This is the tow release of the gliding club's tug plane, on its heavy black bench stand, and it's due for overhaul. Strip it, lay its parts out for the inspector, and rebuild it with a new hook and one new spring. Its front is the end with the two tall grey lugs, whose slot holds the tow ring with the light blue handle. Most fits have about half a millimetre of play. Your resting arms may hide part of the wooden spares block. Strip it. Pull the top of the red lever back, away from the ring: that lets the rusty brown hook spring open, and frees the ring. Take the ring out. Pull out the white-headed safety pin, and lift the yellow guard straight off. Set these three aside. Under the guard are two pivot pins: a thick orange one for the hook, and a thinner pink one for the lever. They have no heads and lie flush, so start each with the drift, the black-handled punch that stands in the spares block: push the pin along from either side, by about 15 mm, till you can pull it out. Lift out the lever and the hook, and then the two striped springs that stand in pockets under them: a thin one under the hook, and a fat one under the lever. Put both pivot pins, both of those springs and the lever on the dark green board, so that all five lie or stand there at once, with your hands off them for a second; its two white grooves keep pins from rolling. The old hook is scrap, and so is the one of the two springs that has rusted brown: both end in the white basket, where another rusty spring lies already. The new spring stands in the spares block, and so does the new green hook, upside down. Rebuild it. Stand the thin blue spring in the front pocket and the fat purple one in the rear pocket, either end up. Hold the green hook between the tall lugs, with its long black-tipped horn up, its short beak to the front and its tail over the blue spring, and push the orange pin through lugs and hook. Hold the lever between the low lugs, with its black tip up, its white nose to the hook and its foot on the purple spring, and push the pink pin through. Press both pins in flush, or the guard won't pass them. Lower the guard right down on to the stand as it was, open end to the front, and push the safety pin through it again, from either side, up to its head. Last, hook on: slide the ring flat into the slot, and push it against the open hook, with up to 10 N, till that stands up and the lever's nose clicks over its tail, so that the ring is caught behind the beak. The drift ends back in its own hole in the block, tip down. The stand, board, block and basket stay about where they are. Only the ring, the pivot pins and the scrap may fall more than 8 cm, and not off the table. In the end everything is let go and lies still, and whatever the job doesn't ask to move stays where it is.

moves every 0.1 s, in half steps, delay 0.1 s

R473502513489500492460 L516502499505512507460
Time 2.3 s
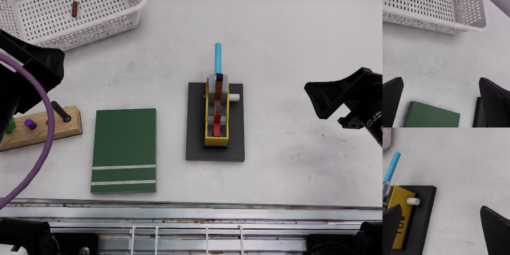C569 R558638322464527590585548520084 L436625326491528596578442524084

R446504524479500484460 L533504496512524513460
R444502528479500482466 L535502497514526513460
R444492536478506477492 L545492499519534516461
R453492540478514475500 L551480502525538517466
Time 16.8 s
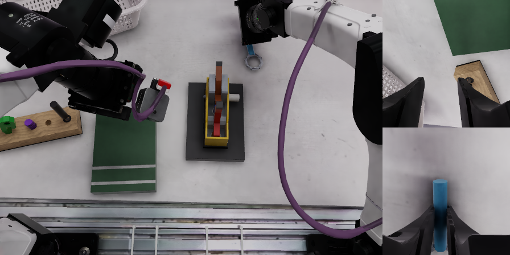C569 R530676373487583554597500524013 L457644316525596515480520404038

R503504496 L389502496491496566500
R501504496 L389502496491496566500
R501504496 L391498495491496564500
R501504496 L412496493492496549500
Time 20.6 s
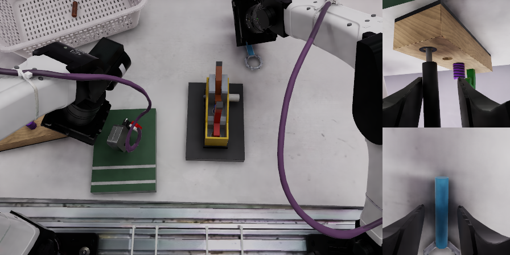C569 R530676372487584553597500524036 L427663314464593507478499402038

R500430469505478505500 L511506515507500495500
R496428460512464511500 L510504512
R487422461519454516500 L510504512505500497500
R478418469526446522500 L509504508
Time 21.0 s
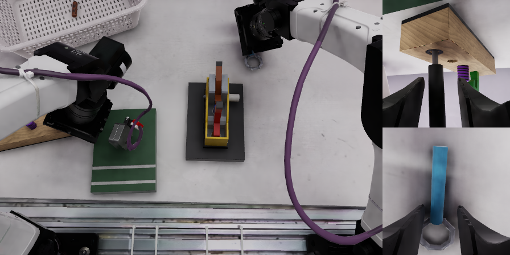C569 R533676364485588546595499532036 L428664315464593509478501402038

R469414482533442527500 L507502505
R463410493539440530500 L505500505
R460406494540440533500 L504498503
R458404496542438533500
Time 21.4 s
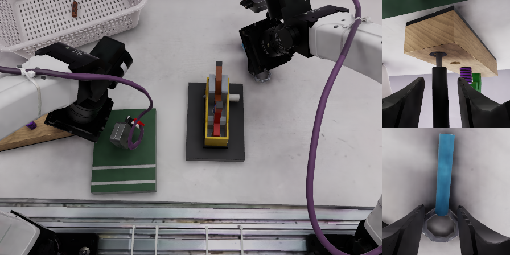C569 R534675353471588539585505552036 L428665316465593509478502402038

R456402495542436533500 L504498503
R456404493544436533500
R457404489544436535500
R458406486544436535500 L504498503
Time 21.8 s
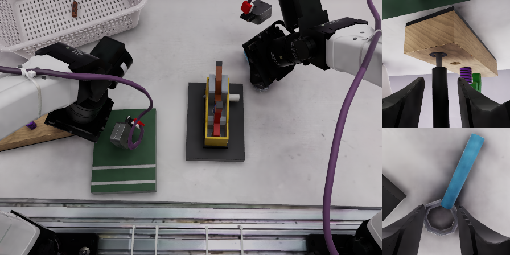C569 R534673345455583532569510572036 L428665316465593509478501402038

R458406486544436535500 L504498503
R458406484544434535500
R462410478542434535500
R465414471540434533500
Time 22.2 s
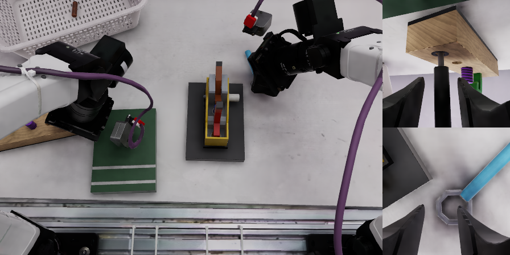C569 R533670338440576524548511587036 L428664317465593510478502402038

R469418463537436532500
R470426476533450529500
R468430475531454529500
R470434478529456526500
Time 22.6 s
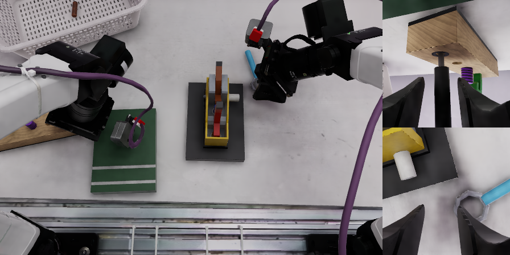C569 R532667332430570512525509596036 L428664317465593510478502402038

R470436478527460526500
R468438486527466526500
R466440495526472524500
R464444499526478524500
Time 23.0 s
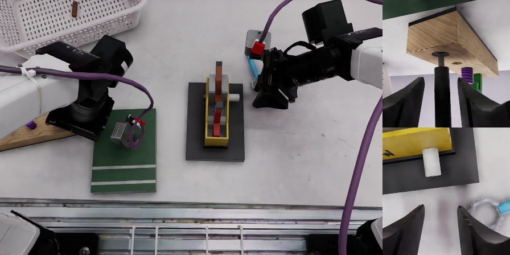C569 R531667328426567503510507599036 L428664317465593510478502402038

R463448501524480521500
R461450500522480523500
R461452502522482523500
R461452502520484520500
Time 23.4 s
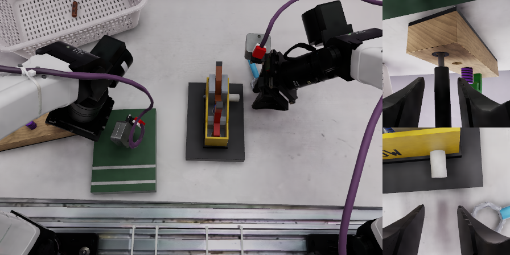C569 R530666327424566501505505600036 L428664317465593510478502402038

R465454503518486520500
R468454506518488520500
R470454508518488520500
R472454509519490518500
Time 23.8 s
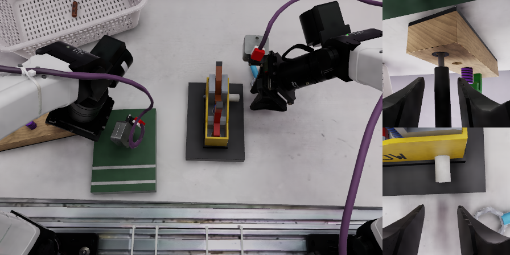C569 R529666326424565499503505600036 L428664317465593510478502402038

R472454509519490518500
R474456509517492518500
R478460510515494515500
R486470507512496511500
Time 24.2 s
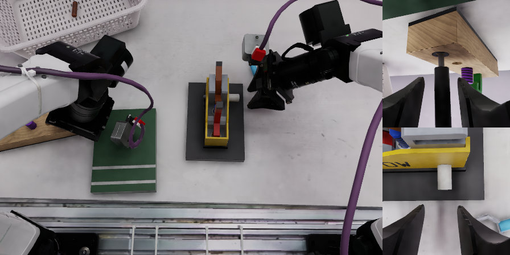C569 R527663326421561499500501600036 L428664317465593510478502402038

R493486505507498505500
hold
R502506500
R502506498
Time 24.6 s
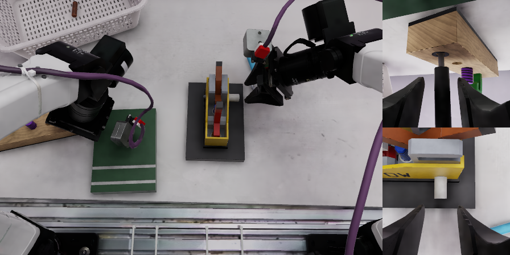C569 R526660327418558501498496600036 L428664317465593510478502402038

R502506498
R502506498
R502506500
R502504500
R502504500
R502504500
R502504500
R490512500 L498500500500500500462
R480522500496500499500 L498500500500500500462
R471528500 L498500500500500500477
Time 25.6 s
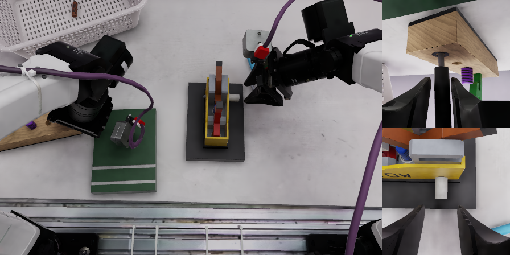C569 R525660327418557501498495600036 L428664317465593510478502402019

R473532505 L500500500500500500487
R476532507496506499500 L500500500500500500487
R478528510498506500500 L498500500500500500487
R487520512498506500500 L498480500
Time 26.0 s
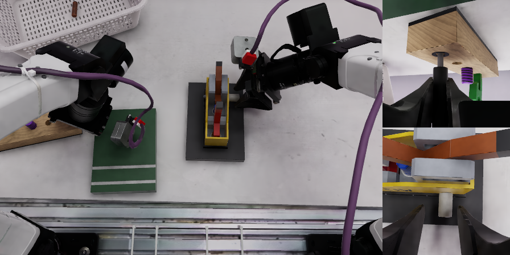C569 R520664326418557498495497600036 L428664317465593510478502402014

R494514511498506498500 L500462498
R500508512498506498500 L498444498
R502508511498506498500 L498434498
R502508509498506498500 L499430496501500496490
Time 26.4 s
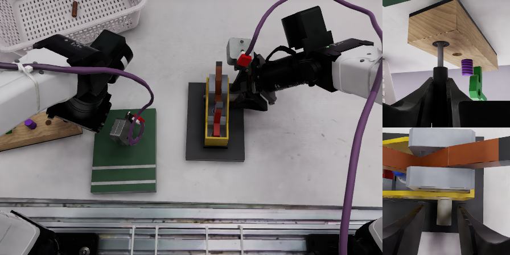C569 R519665326417556498496497600036 L429661317465593508478501402014

R502508509498506498500 L501428496502498492490
R503508507 L511444496500498482490
R504506503 L520460494495496473490
R502504500 L532482494492496460490
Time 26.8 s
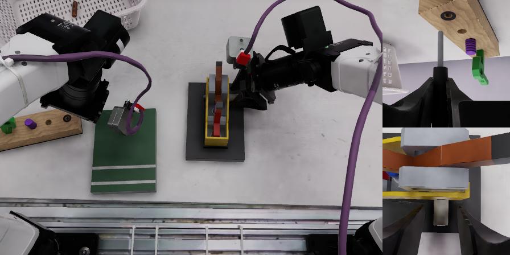C569 R519666327418557500498497600036 L431652318469595510479503402014

L541494498491496451490
L551502500491496445490
L558506503491496441490
L562506506492498437490
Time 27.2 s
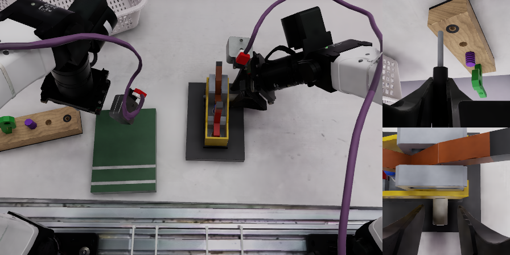C569 R519666327418557500498498600036 L435651319488599505484503401014

L566508509492498437490
L571508512492498435490
L576508519495498434490
L577510522495498432490
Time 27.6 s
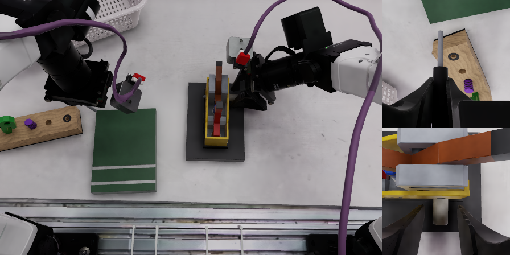C569 R519666327418557500498498600036 L442653318514599499488501401014

L577510523495498432490
L579508524497498432490
L579506524498498430490
L579506522496498430490
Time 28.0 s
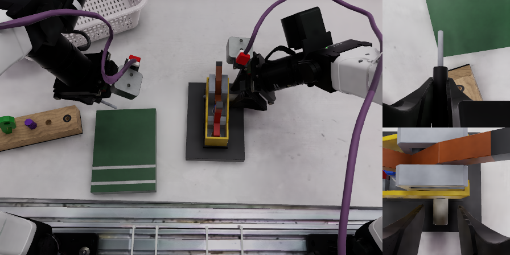C569 R519666327418557500498498600036 L451655320541591496492500400014

L578510518494498429490
L577512513494498429490
L577510511494498429490
L561502510497498444490
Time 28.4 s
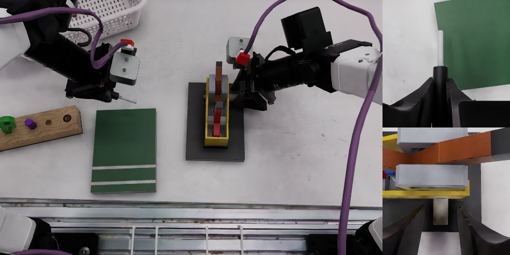C569 R519666327418557500498498600036 L460657322564577494495497400014

L557498511498498447490
L553496511500498451490
L549498510498496451490
L537498507498496461490
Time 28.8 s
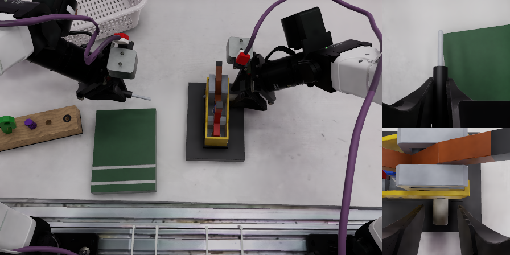C569 R519666327418557500498498600036 L466658324578562494495497400014

L533496507497496463490
L531494506497498465490
L532496504495498464490
L532498504495496464490
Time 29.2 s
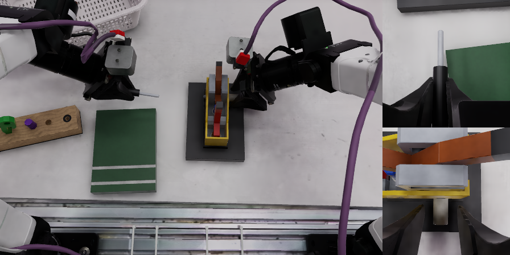C569 R519666327418557500498498600036 L470658325585553494495497400014

L530496502495496464490
L526494501496496469490
L520490504497498475490
L514492501498498479490
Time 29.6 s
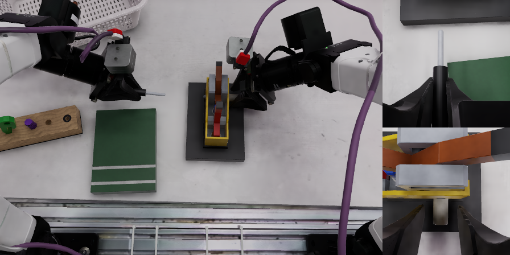C569 R519666327418557500498498600036 L473659325589544495496495400014

L511492498497498483490
L509492498499498485490
L507494495499500485490
L505494497498500487490
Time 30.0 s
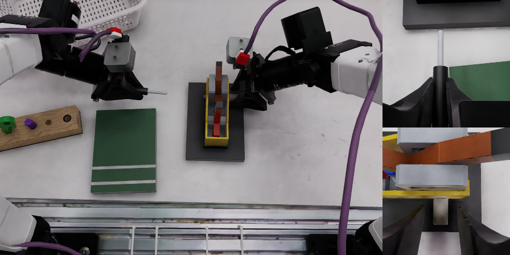C569 R519666327418557500498498600036 L474659326591541495497495400014

L504492499500500490490
L504496499
hold
hold
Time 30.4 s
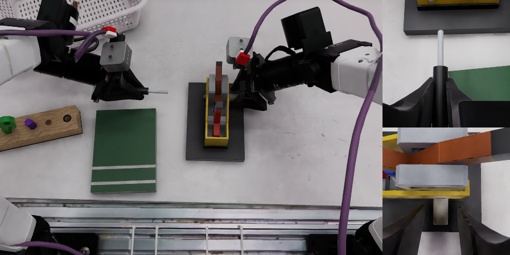C569 R519666327418557500498498600036 L475658325593537495497495400014

hold
hold
R500500500500500500465
R500500500500500500465
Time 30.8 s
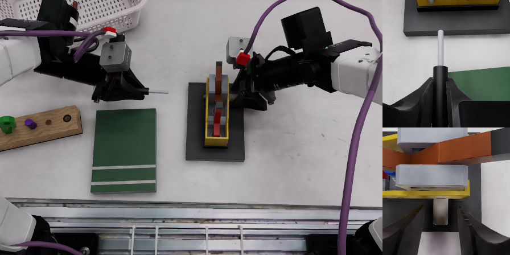C569 R519666327418557500498498600029 L475658325593536495497495400014

R500500500500500500478
R500500500500500500487
R500500500500500500487
R500500500500500500487
R512500502
R524500503
R536500501
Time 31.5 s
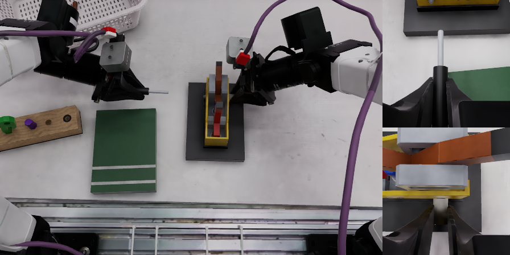C569 R519666327418557500498497600014 L475658325593536495497495400014

R545500499
R560500498
R570502496
R574498496
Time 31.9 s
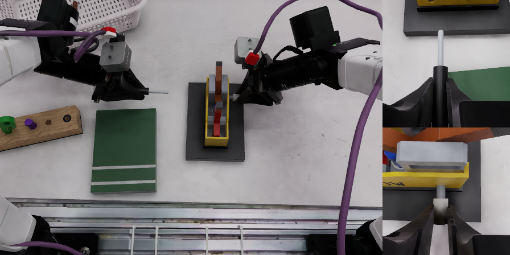C569 R523666327417556499498498600014 L475658325593536495497495400014

R574496496
R578482497
R580470498503500495490
R576468497
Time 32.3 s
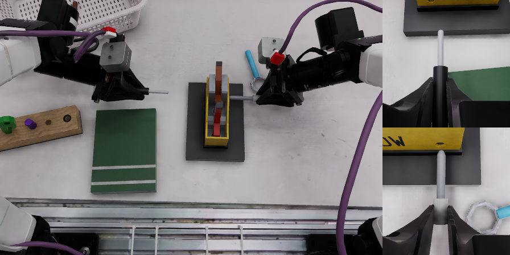C569 R535667327418557500500500600014 L475658325593536495497495400014

R571466502506496499490
R555492503506494499490
R539512500504494501490
R523524496502494502490
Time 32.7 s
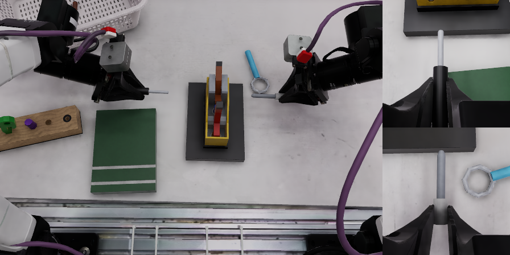C569 R545665327419559502501498600014 L475658325593536495497495400014

R513524496
R511524496
R507524495
R505526495
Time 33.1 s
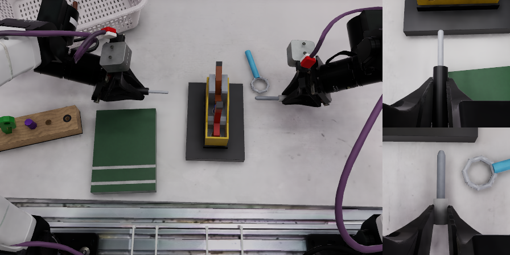C569 R547668327420560501498496600014 L475658325593536495497495400014

R505528497
R504524501
R504524503
R504522503
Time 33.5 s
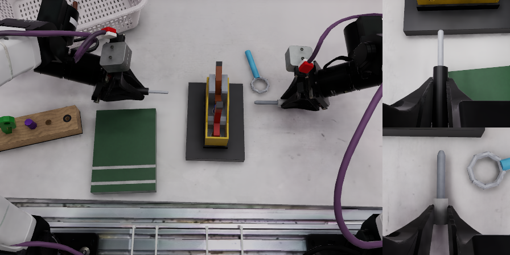C569 R547672327420560500498497600014 L475658325593537495497495400014

R504518501
R504512501
R504506501
R504506501
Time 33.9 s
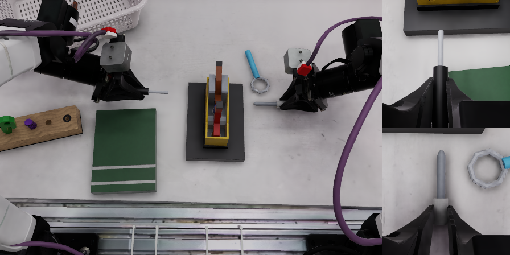C569 R547674327420560500498497600014 L475658325593537495497495400014

R504506499
R504506499
R502504498
hold
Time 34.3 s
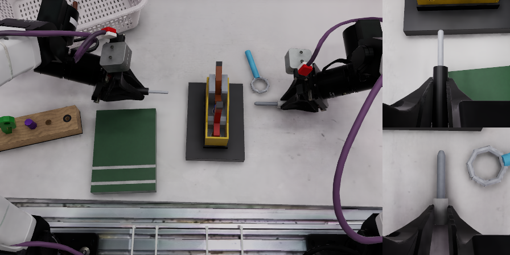C569 R548674327420559501498497600014 L475658325593537495497495400014

R496498497
R498496498
hold
hold
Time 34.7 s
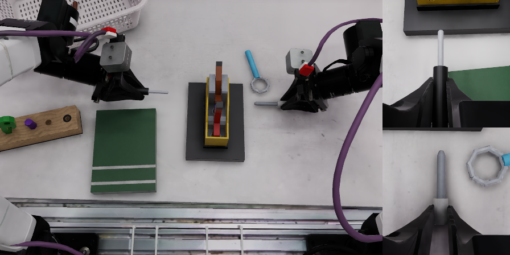C569 R548674327419558500498497600014 L475658325593537495497495400014

hold
hold
R500500498500500500521
R500500500500500500521
R500500500500500500519
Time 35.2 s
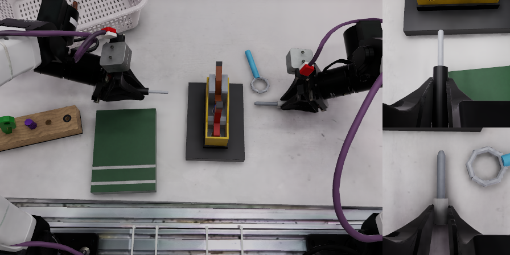C569 R548674327419558501498497600024 L475658325593537495497495400014

hold
hold
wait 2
R504472499500502498500
R506446499498504498500
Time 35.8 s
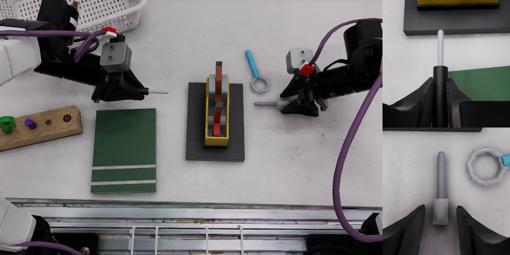C569 R548674327419558500498497600034 L475658325593537495497495400014

R499418496499512496540
R490394500499520494540
R477388502498534491528
R468398498492544488500
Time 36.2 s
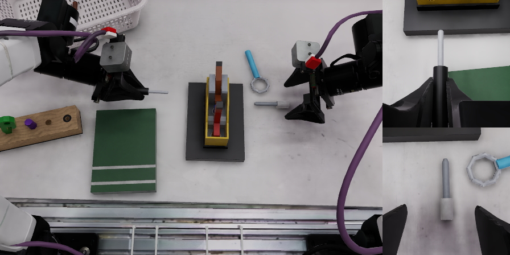C569 R548665326419558504503498600073 L475658325593537495497495400014

R459424490484552487500
R461444492483558484500
R465458501483564484500
R467460510485568485500
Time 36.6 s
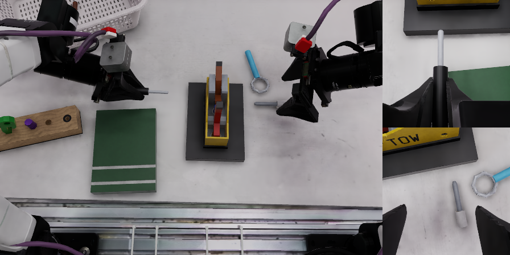C569 R540651321423562515521503598074 L475658325593537495497495400014

R469460514489570485500
R470460516491572486500
R470458516494572487500
R471454521496574487500
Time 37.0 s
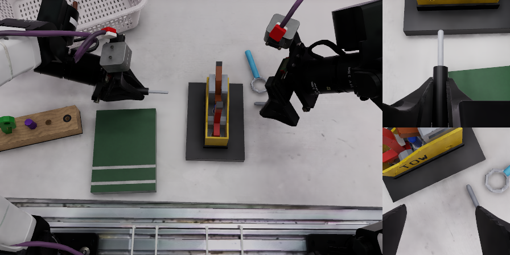C569 R533647318433569525544510589074 L475658325593537495497495400014

R470446527500574488500
R467436530504576489500
R468436526504576491500
R471442523502576490500
